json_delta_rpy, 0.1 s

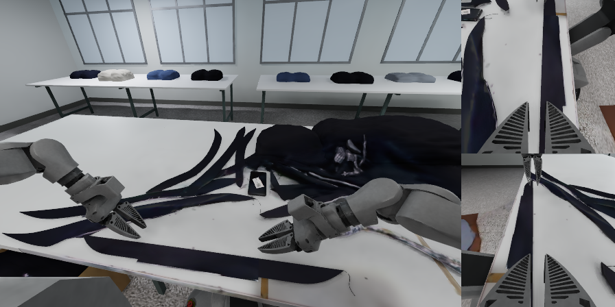R 104 -62 64, 14 73 -67, 98 -19 0, 25. L 159 342 61, -4 -51 -86, -100 9 -1, 30. Base. Camera -235 27 593, 85 1 -52, 0 -100 -2

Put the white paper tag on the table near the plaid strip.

{"right": {"position": {"x": 14.3, "y": -2.5, "z": 0.8}, "rotation": {"roll": -0.2, "pitch": 0.2, "yaw": -3.1}, "grip": 0.22}, "left": {"position": {"x": 10.7, "y": -10.8, "z": 2.4}, "rotation": {"roll": -1.0, "pitch": -0.5, "yaw": 3.4}, "grip": 0.32}}
